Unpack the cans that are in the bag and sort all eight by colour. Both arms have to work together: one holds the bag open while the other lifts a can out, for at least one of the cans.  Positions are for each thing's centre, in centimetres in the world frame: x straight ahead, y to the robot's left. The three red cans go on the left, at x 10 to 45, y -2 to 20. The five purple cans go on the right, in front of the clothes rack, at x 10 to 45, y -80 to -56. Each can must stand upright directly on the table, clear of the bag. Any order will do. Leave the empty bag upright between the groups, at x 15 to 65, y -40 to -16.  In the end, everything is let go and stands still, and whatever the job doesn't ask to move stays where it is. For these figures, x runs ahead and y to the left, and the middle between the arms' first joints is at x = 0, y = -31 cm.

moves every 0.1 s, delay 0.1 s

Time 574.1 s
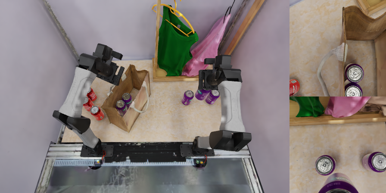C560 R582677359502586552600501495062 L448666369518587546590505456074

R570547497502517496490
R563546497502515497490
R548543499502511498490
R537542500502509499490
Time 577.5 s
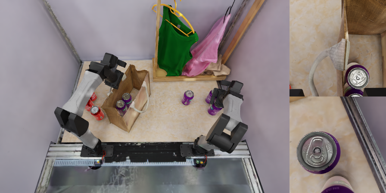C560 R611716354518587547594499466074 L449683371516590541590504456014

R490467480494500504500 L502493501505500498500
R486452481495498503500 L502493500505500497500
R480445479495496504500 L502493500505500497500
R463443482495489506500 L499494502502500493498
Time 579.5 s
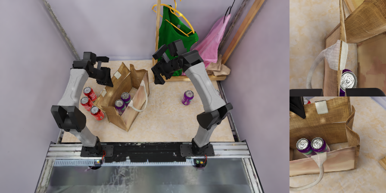C560 R512663370436572526548512587074 L444686375553579531583460460003

R433508505507473505500 L500505499
R453512500504481503500 L499505499
R467511500502486502500 L498504499
R481507499501492501500 L498504499
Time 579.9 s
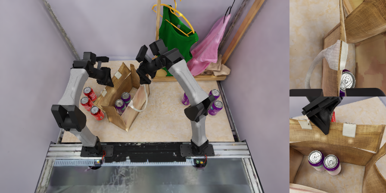C560 R493666373427567514525507597074 L444686375555578530582458460003

R489503499500495501500 L498504499
R493503497499497500500 L498504499
R494503497499497500500 L498504499
R494503497498497500500 L498504499
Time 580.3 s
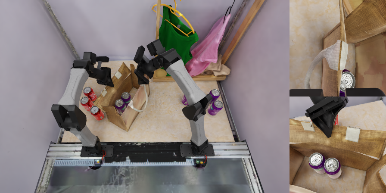C560 R490666373426566513521505598074 L444686375555578530581458460003

R494504497498497500500 L498504498
R495505496498498499500 L498504498
R498507495497499498500 L498504498
R500506496497499498500 L498504498
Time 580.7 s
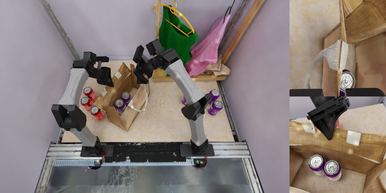C560 R489666374425565512519504598074 L444686375555578530581458460003

R502504497 L498504498
R503503498 L498504498
R503501498 L498504499
R503500499 L498504499
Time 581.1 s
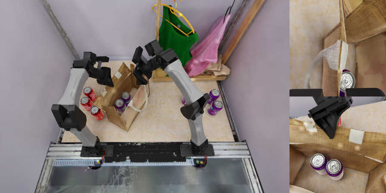C560 R488667373426567509518506598074 L444686375555578530581458460003

R502499500 L498504498
L498504498
L498504498
L498504498
L498504498
L498504498
R486496504505501503500 L498503498
R473493508509502505500 L499503498
R455498505510501507500 L499503498
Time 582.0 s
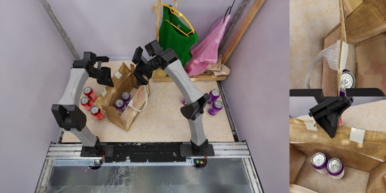C560 R488667373426567509518506598074 L444686375555578530581458460003

R443503500510500508500 L499503498
R441517499508498506500 L499503498
R445525502506497505500 L499503498
R459542509504494501500 L499503498
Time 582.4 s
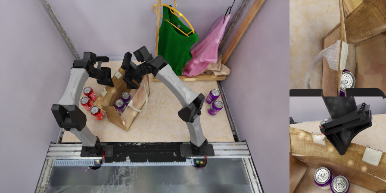C560 R472670368422562508511501599074 L444686375555578530581458460003

R471561513502490496500 L499503498
R486574514500485492500 L499503498
R495575512500480490500 L499503498
R501564509501480492500 L499503498
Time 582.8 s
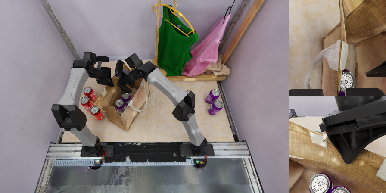C560 R463686370424565499499500600074 L444686375555578530581458460003

R507551506502481493500 L499503498
R508534504502485496500 L499503498
R505523503502488498500 L499503498
R502513503501493499500 L499503498
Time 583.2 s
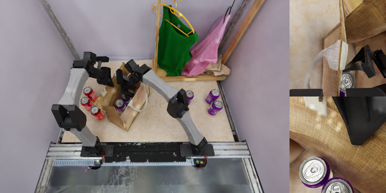C560 R464703372431571486482501598074 L444686375555578530581458460003

R502509502500496499500 L499503498
R502506502 L499503498
R502505502 L499503498
R502506502 L499503498
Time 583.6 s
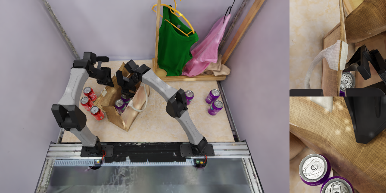C560 R464704372432571484477500597074 L444686375555578530581458460003

R502507502 L499503498
R500513503500501500500 L499503498
R497519503 L499503498
R496523502 L499503498
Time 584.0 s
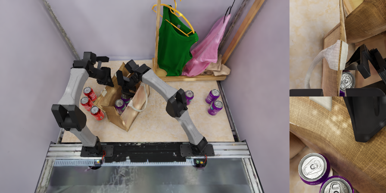C560 R465706372432572483477501597074 L444686375555578530581458460003

R493518503 L499503498
R491514504503500503500 L499503498
R490510503504500503500 L499503498
R490508503504500503500 L499503498
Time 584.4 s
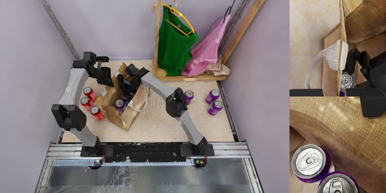C560 R465714372434573481477504597074 L444686375555578530581458460003

R492509502503501503500 L499503498
R493506502503501502500 L499503498
R494501501503501502500 L499503498
R493495502503501503500 L499503498
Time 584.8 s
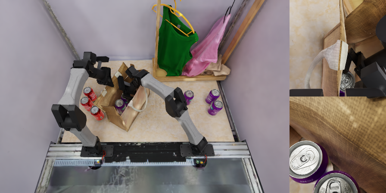C560 R465718372434573481477504597074 L444686375555578530581458460003

R493495502503501503500 L499503498
R494496501503501502500 L499503498
R494496501503501502500 L499503498
R495496500502501502500 L499503498
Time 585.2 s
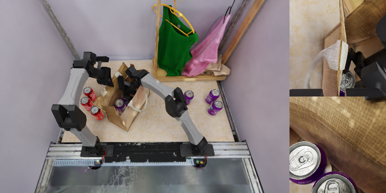C560 R464718373433572482477503597074 L444686375555578530582458460003

R496495500 L499504498
R497495499 L499504498
R498495499 L499504498
R498495500 L499503498
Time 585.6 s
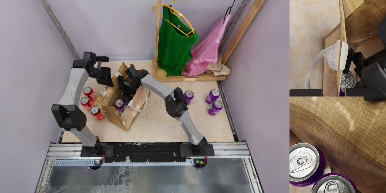C560 R464718373432571483478502597074 L444686375554578530582459460003

R499495500 L499504498
R499496500 L499503498
R499496500 L499504498
R499496500 L499504498
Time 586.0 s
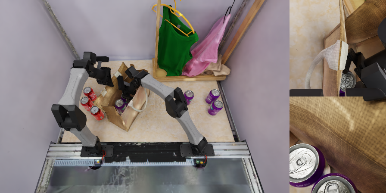C560 R464718373432572484478502598074 L444686375554578530582459460003

R499496500 L499504497
R499496500 L499504497
R499496499 L499504497
R499496499 L500503498
R499496500 L500504498
R499496500 L499504498
R500497500 L500503497
R501498501 L500503497
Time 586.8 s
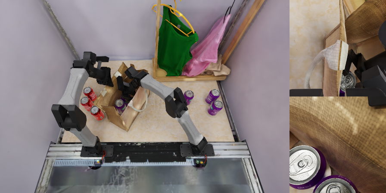C560 R463718372432572484478501598074 L444686375554579530582459460003

R502498502 L500503497
R502498502 L500504497
R502499502 L500503497
R502499502 L500504497
R502499502 L500504497
L500504497
L500504497
R501499500500500500472 L500503497
R501499500500500500472 L500503497
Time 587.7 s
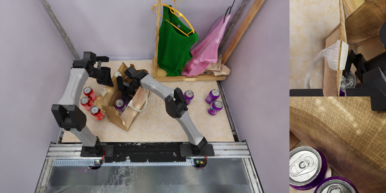C560 R463718372432572483477501597068 L444686375554579530582459460003

R501500501500500500483 L500503497
R501500501500500500484 L500504497
R501499501500500500484 L500503497
L500504497
R497478501502499503490 L500503497
R493456501504499507490 L500503497
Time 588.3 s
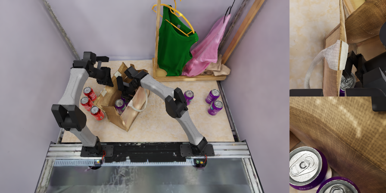C560 R463717372432572483477501597062 L444686375554579530582459460003

R494445502504500508490 L500504497
R495442503504502509490 L500503497
R501440501502505508490 L500504497
R506438499500507507490 L500503498
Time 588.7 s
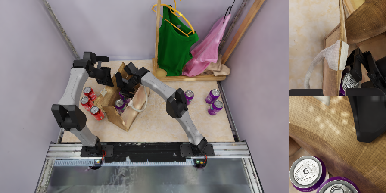C560 R462708373429570486477496597062 L444686375554579530582459460003

R509431500499511508490 L500504497
R510424501500513509490 L500503497
R513416501501517510490 L500504497
R514410502502520512490 L500503497
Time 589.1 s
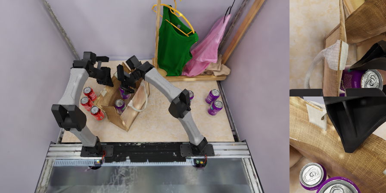C560 R464692374425566492487496599062 L444686375554579530582459460003

R518420502501522510490 L500503497
R521433503499523508490 L500503497
R519452504497520505490 L500504497
R516468504497516503490 L500503497
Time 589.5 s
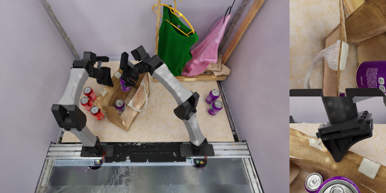C560 R470670374420559508505494600062 L444686375554579530582459460003

R509482504497511502490 L500504497
R505490502498507501490 L500504497
R501489501500505502490 L500503497
R499487502502504503490 L500503497
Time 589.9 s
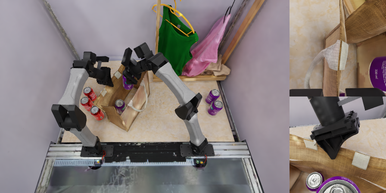C560 R473667374421561513515498599062 L444686375554579530582459460003

R498486503503503503490 L500504497
R498486503503502504490 L500503497
R497486502503502504490 L500504497
R497489502503501503490 L500504497
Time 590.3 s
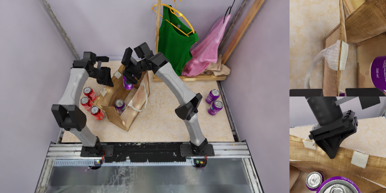C560 R473667374422561514517499599062 L444686375554579530582459460003

R497490502503501503490 L500503497
R497492503503500503490 L500503497
R497493503503500502490 L500503497
R498496502 L500504497
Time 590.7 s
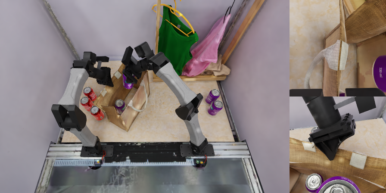C560 R473665375421559516518498598062 L444686375554579530582459460003

R498499501 L500503497
L500503497
L500504497
R500502501 L500503497
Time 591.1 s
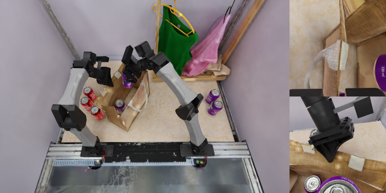C560 R473663375420558517518497598062 L444686375554579530582459460003

R500503501 L500503497
R500504500 L500504497
R499504500 L500503497
R500504500 L500503497
R500503500 L500504497
R500503500 L500504497
R504493502498505502490 L500503497
R508484503497510504490 L500503497
R518464504497516508490 L500503498
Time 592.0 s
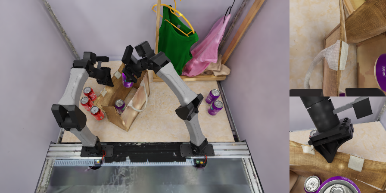C560 R473663375421558518520497598062 L444686375554579530582459460003

R528445504499521511490 L500503498
R543437503500524512490 L500504497
R554435503502525511490 L500503497
R568452502500524506490 L500503497
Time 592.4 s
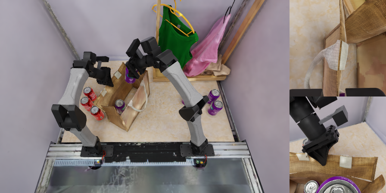C560 R481651377421553531537501593062 L444686375554579530582459460003

R577476502497523500490 L500503497
R585507504492523494490 L500504497
R589530506488523489490 L500504497
R589545506487522487490 L500504497
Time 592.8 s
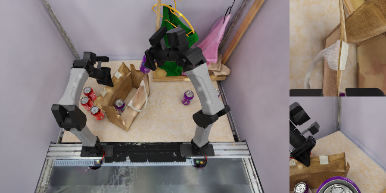C560 R505636377428546552558499581062 L444686375554579530582459460003

R588548505488520487490 L500503497
R587549503491518488490 L500503497
R586546502494517488490 L500503497
R584546503497516489490 L500503497
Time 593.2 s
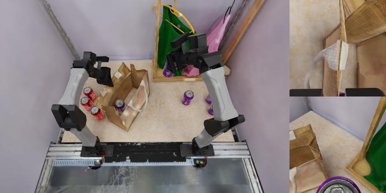C560 R535649379448559562577500564062 L444686375554579530582459460003

R581544507500515490490 L500503497
R579547511502514491490 L500503497
R577550513503514492490 L500504497
R571557512503513493490 L500503497
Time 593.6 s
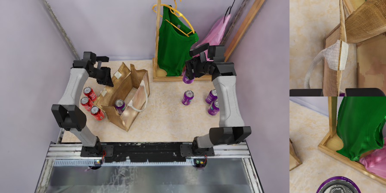C560 R563663378468565569588494547062 L444686375554579530582459460003

R566561510503512495490 L500503497
R551565506502510499490 L500503498
R539567503500509503490 L500503498
R522562502500505505490 L500504497
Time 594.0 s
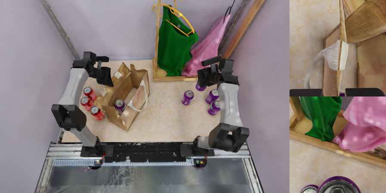C560 R585685378484569571595491530062 L444686375554579530582459460003

R512556501500503506490 L500503497
R504547502501501505490 L500503497
R500543502500500504490 L500504497
R498538502499499504490 L500503497
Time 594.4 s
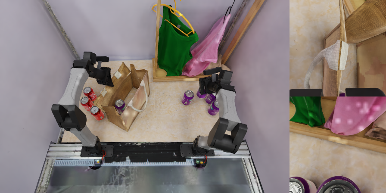C560 R590702376486570570597494524062 L444686375554579530582459460003

R497536501499499504490 L500503497
R496536498496499505490 L500503497
R495539494494499505490 L500503497
R495534493493499505490 L500503497
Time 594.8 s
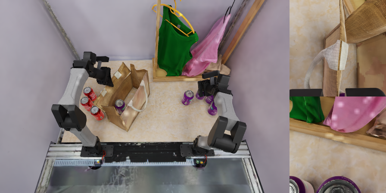C560 R590708377486568572597494525062 L444686375554579530582459460003

R495528493494500505490 L500503497
R495522494494500505490 L500503497
R496520495495500505490 L500503497
R495520495494499505490 L500503498
